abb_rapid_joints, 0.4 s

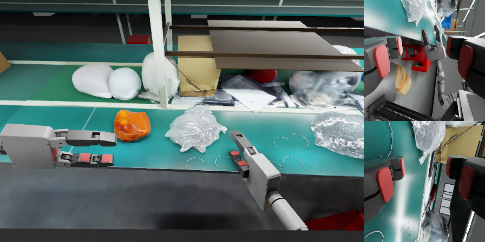R joints 71 -113 76 98 -20 -12 79, 625 -244 71, 94 18 -30, 28 13 95, 106. L joints -94 -48 82 -96 -111 86 -16, 494 261 208, 19 -93 -33, 1 -33 94, 106. Torso joints 540. Base. Head 0 46. Camera 137 1 741, 69 0 -72, 1 -100 0
T_ROB_R: MoveAbsJ [71.4,-113.1,75.9,98.0,-20.0,-12.3,78.9], vmax, fine, tool0;
T_ROB_R: g_MoveTo 105.8;
T_ROB_L: MoveAbsJ [-94.3,-48.1,81.9,-95.7,-110.8,85.9,-15.8], vmax, fine, tool0;
T_ROB_L: g_MoveTo 106.0;
Set_torso [540.5];
Set_base [0.0,0.0,0.0];
Set_head [0.0,45.8];

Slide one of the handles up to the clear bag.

T_ROB_R: MoveAbsJ [71.1,-113.4,75.4,97.4,-23.1,-11.7,82.4], vmax, fine, tool0;
T_ROB_R: g_MoveTo 105.9;
